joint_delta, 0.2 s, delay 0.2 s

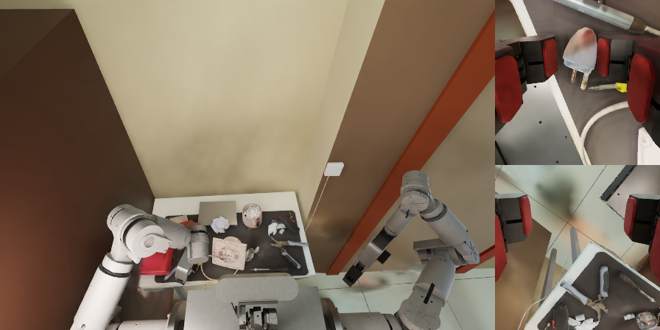R joints -23 43 -131 115 -87 124 -156, 252 -432 207, -6 5 -100, -61 79 8, 106. L joints 144 -114 49 96 47 48 -152, 336 279 20, 7 24 -97, 92 -38 -3, 50. Camera -114 32 1259, 66 -3 -75, -3 -100 1

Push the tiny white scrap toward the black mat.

L424577423549489576508556
